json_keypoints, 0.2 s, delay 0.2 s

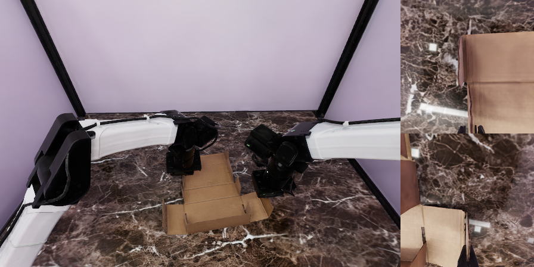R 259 -182 46, 15 5 -99, 16 -99 -3, 1. L 352 65 32, 26 10 -96, 14 -99 -7, 7. Camera -87 1 580, 76 0 -65, 0 -100 -1
{"right": {"points": [241.0, -188.6, 164.7, 256.9, -171.8, 46.5, 260.3, -192.3, 45.9]}, "left": {"points": [320.9, 52.3, 147.7, 353.6, 51.6, 31.5, 349.8, 78.0, 33.4]}}

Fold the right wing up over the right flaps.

{"right": {"points": [241.1, -188.3, 164.8, 257.2, -171.5, 46.6, 260.3, -191.2, 45.9]}, "left": {"points": [320.9, 51.5, 152.4, 353.1, 54.2, 36.4, 350.3, 73.9, 37.8]}}
